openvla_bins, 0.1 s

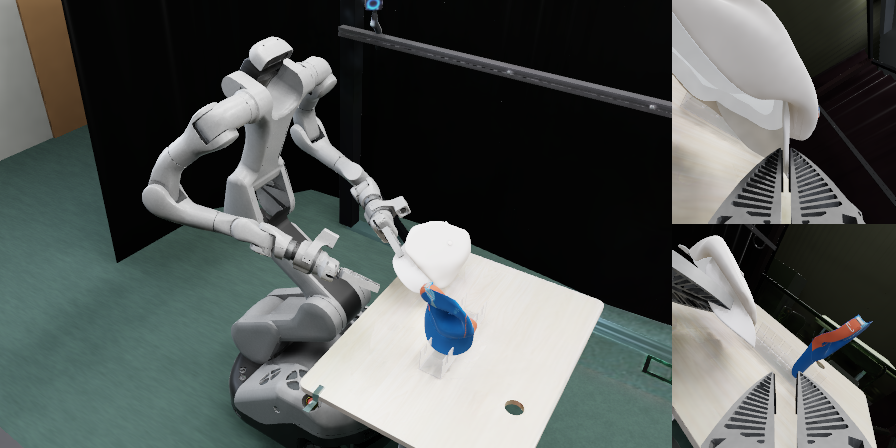R 107 177 1819, 91 41 -2, -5 5 -100, 27. L 193 91 1907, 27 61 -75, -50 -58 -65, 8. Base. Camera 1321, 0 -83 -56

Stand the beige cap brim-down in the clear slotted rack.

122 131 119 135 129 128 60 132 130 127 130 132 124 0 128 128 128
